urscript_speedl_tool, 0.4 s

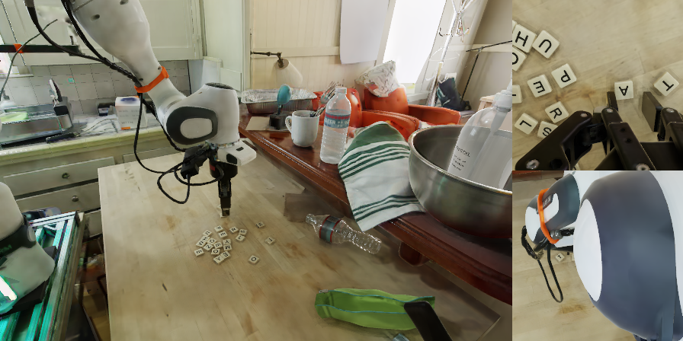R -85 453 628, 0 100 0, -14 0 99, 31. Camera 478, 0 46 89, 100 -1 0

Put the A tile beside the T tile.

speedl(in_tool([-0.001, 0.000, 0.022, 0.00, 0.00, -0.16]), a=5)
rq_move(165)
